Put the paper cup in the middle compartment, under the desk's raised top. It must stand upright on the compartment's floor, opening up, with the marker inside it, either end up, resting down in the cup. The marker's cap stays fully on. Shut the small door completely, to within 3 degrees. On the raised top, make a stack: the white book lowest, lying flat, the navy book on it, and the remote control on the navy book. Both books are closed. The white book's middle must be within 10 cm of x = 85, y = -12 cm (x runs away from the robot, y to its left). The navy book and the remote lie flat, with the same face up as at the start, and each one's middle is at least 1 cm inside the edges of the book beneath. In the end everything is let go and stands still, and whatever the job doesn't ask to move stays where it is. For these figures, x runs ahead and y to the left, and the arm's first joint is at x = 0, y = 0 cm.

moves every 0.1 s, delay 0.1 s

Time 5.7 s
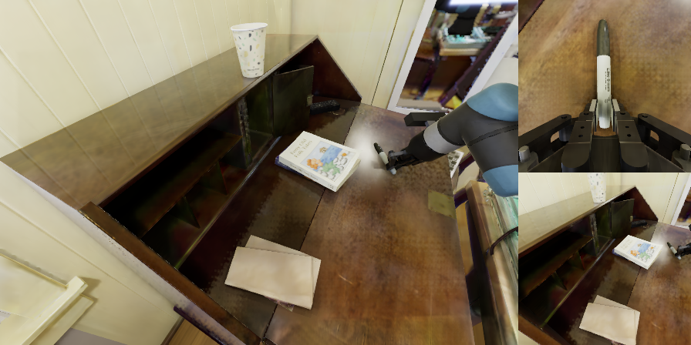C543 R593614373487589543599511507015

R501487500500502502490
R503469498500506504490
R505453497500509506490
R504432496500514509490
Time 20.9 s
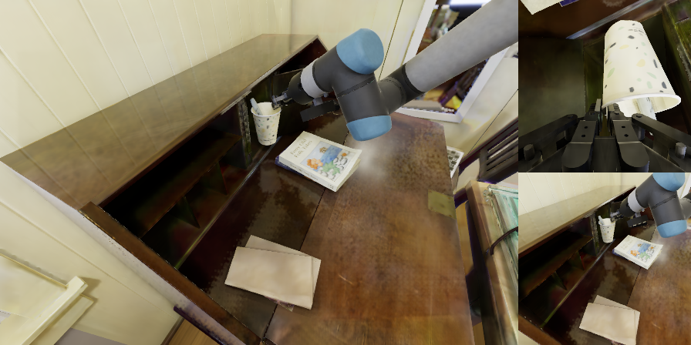C543 R504572404450560562419492443006

R452524527
R457521524
R462519521
R472520515
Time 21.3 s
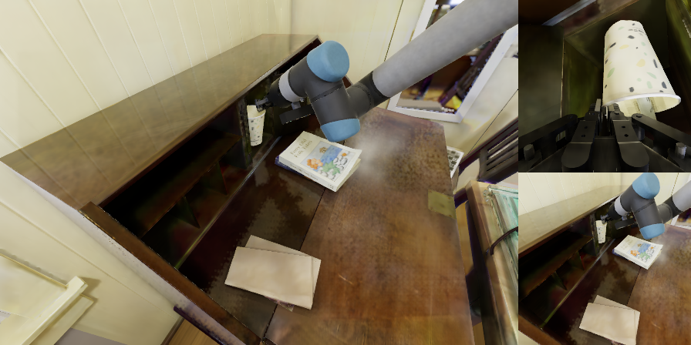C543 R493577411450560562419492443006

R481521509
R489518505
R495516502
R498513500
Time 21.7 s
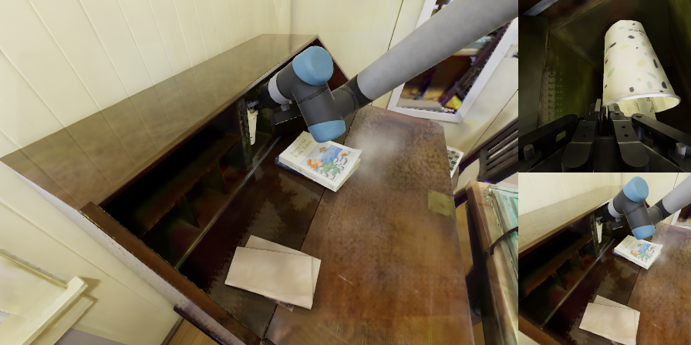C543 R487579414450560562419492443006

R499510500
R500509499
R500508499
R500507499
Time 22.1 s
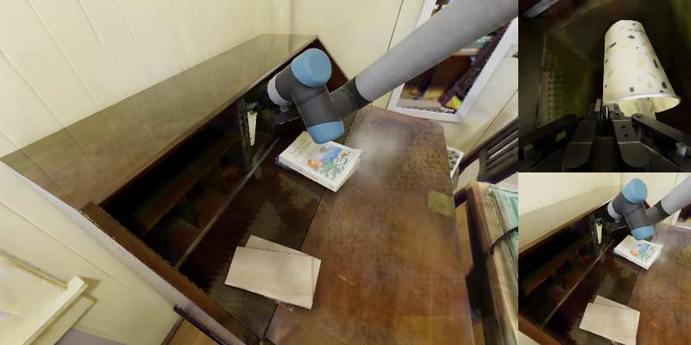C543 R487581414450561562419492443006

R500506499
R500504499
R500502500
hold
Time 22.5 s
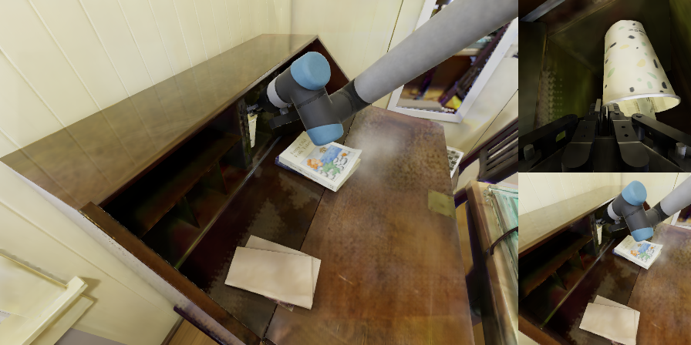C543 R487582414450561562418492443006

hold
hold
hold
R500499500500500500515
R500498500500500500515
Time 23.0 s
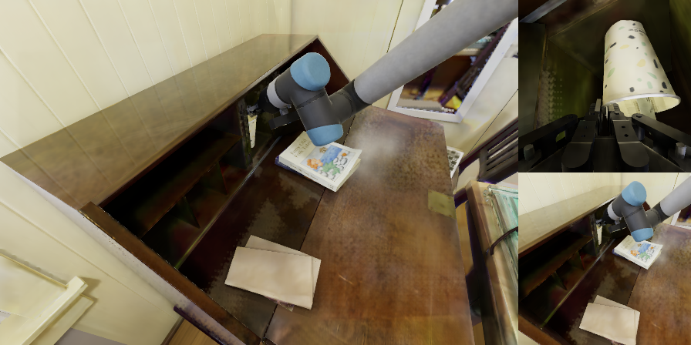C543 R487583414450561562418492443006

R500498500500500500515
R500499500500500500515
R503493497500500500510
R505487493
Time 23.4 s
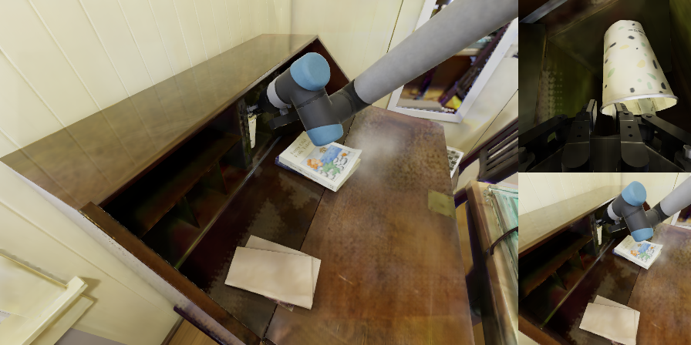C543 R487583414450561562418492443021

R511479484
R517472476
R528468460
R537465446
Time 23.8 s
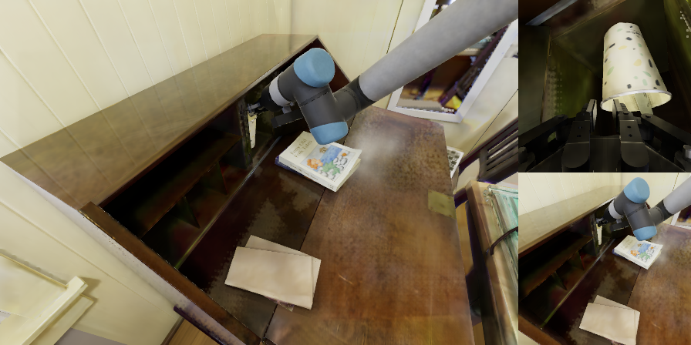C543 R490579410451562561418492443021

R548468435505496495500
R555471428509492490500
R564479426517485481500
R570486425523480473500
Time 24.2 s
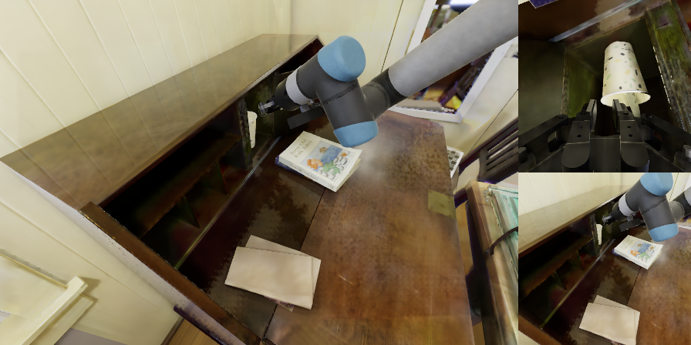C543 R499573397451562562420496440021

R574491425528475466500
R577495425532472462500
R578496426534470459500
R579497426535470458500
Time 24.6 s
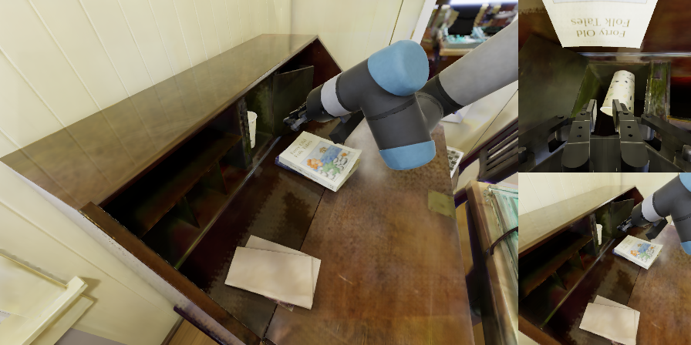C543 R516572379455560566436529429021

R579498426535469457500
R579498426535469457500
R577501429535470458500
R575503431534471459500
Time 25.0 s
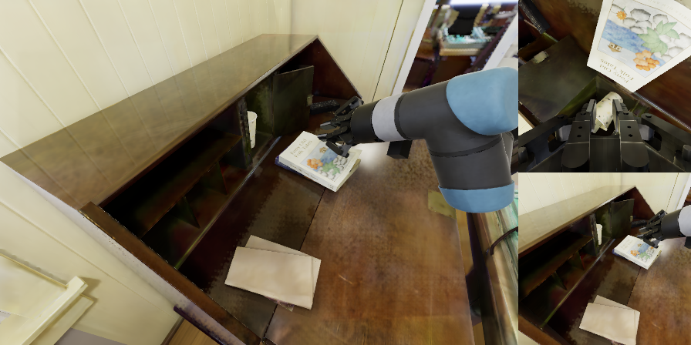C543 R535572362458556571472567431021

R563516443532475464500
R551527454529478469500
R534546472525483476500
R520562486522488482500
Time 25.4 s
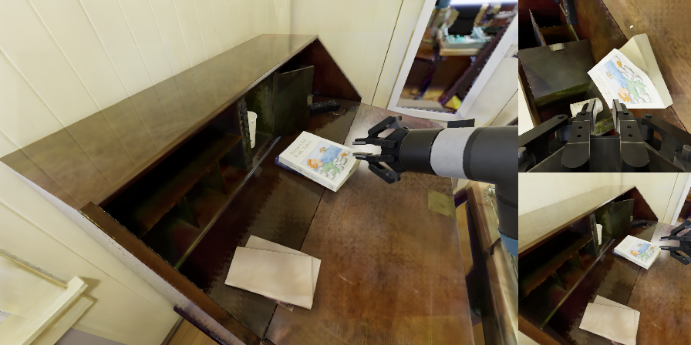C543 R551576348458549576509586450021

R510567495518491487500
R504569501515494491500
R501557502511495494500
R500546502508497496500
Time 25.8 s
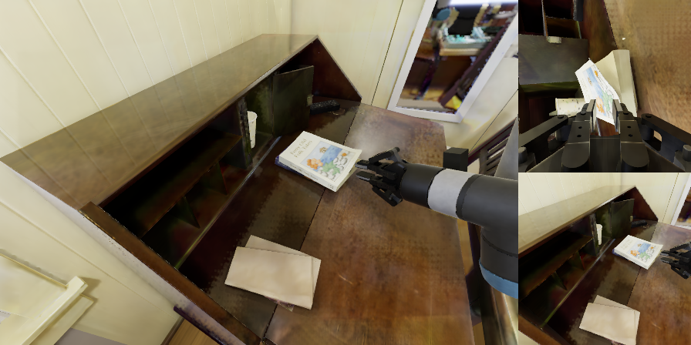C543 R554591346456541580524591466021

R500530501505498497500
R501518501503499498500
R501510500
R500505500
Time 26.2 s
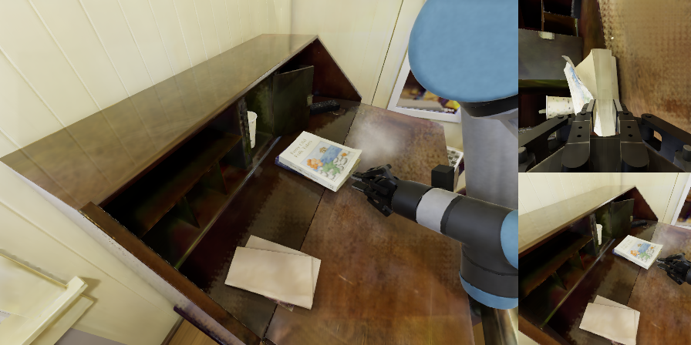C543 R554599347456538581527592471021

R500503500
hold
hold
hold
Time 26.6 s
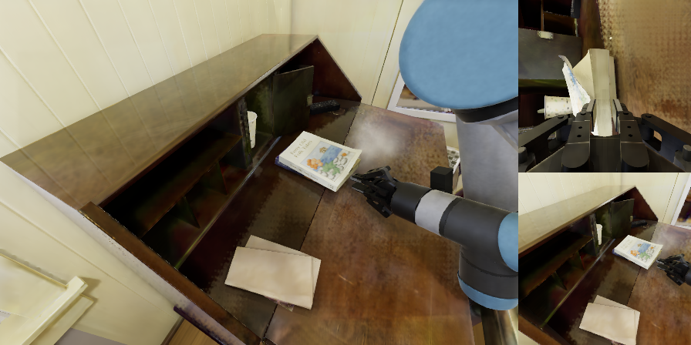C543 R554600347456538581528592472021

hold
hold
hold
R498501505500500500537
R495503510501500500537
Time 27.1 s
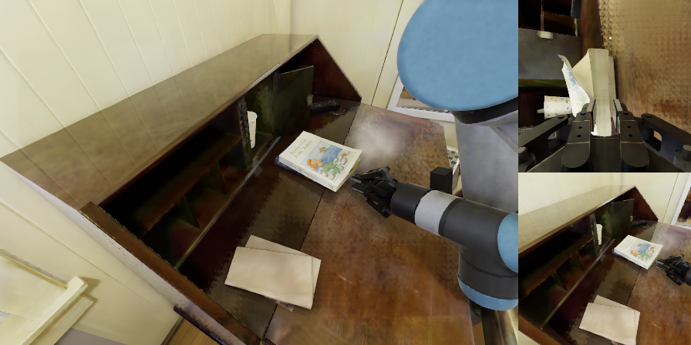C543 R554600347456538581528592472021

R491505517501501500537
R489506522501501500537
R487506526500501500528
R486504528500501500515
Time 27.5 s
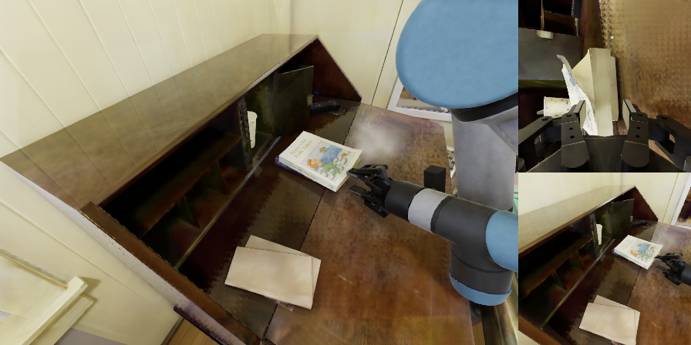C543 R552601350456537582527592472050

R485501529
R484498530
R486496526
R488494522
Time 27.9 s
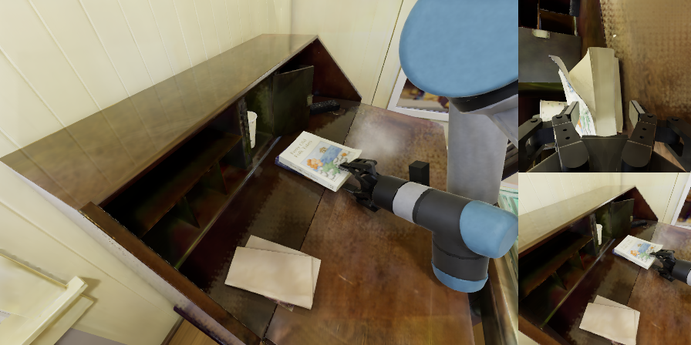C543 R549603356457538582528592472058

R492487516502500502500
R494480511503500504500
R496469507506500506500
R497460505508500508500
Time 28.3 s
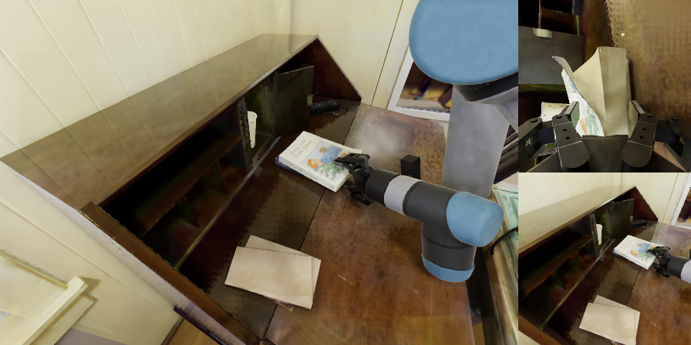C543 R546602360457537582527592473058

R498460504508500508500
R498462503508500507500
R499471502506500505500
R500480502504500504500
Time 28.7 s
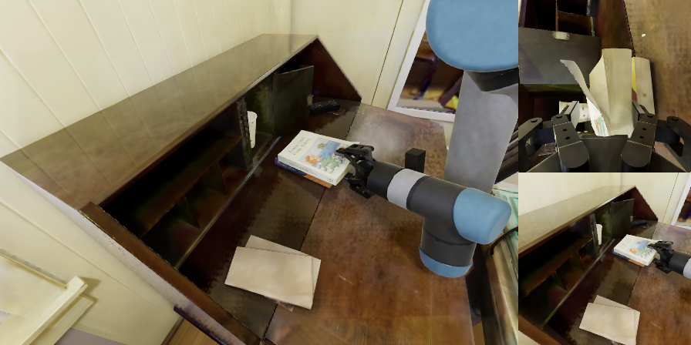C543 R546594361455530584522595478058

R500486501502500503500
R500490501
R500492501
R500493501
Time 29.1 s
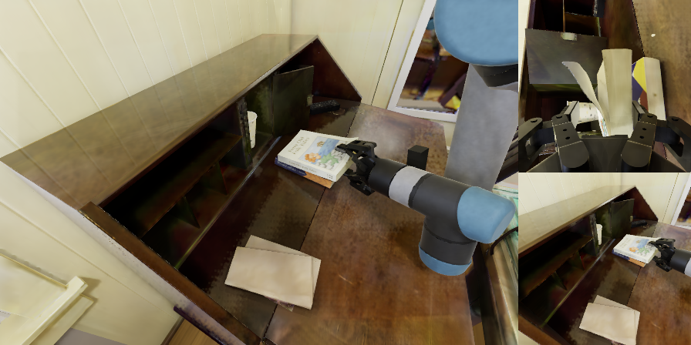C543 R545591361454527584520596480058

R501494501
R501496500
hold
hold
